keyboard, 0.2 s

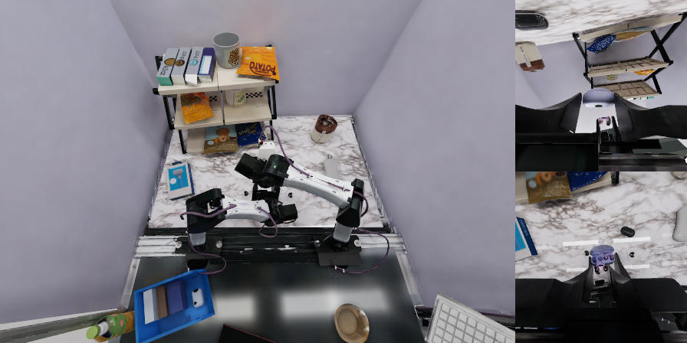R 22 726 399, -1 73 69, 100 1 1, 28. L 24 799 403, -18 38 91, -98 -15 -13, 63. Camera 964, 0 87 49, 100 0 0

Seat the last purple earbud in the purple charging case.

R> a1 f5 w1 x5 L> x41
